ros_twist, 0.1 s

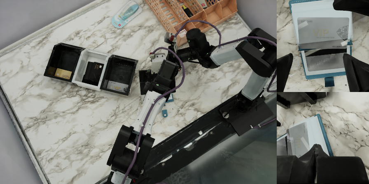R 319 -97 33, 39 84 -36, 70 -53 -48, 0. L 259 -27 48, 45 -24 -86, -44 -90 2, 87. Camera 49 195 1062, 22 -14 -97, -53 -85 0

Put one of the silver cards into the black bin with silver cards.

right_twist: {linear: {x: 0.000, y: 0.000, z: 0.000}, angular: {x: 0.00, y: 0.00, z: 0.00}}
right_gripper: {position: 0.000}
left_twist: {linear: {x: 0.003, y: -0.002, z: -0.005}, angular: {x: 0.00, y: 0.00, z: 0.00}}
left_gripper: {position: 0.087}
